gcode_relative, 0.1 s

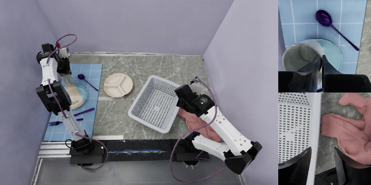R 198 -261 206, 62 -27 -73, -38 -92 2, 45. L 458 454 163, 52 -8 -85, -2 -100 8, 6. Camera -175 24 970, 50 -3 -86, -2 -100 2

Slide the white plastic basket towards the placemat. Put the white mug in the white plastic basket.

T1 G91 G1 X-0.7 Y-7.8 Z10.0 A-2.1 B-1.0 C1.7 S45.8
T2 G91 G1 X-7.3 Y-11.9 Z4.4 A0.0 B0.0 C-2.9 S0.0
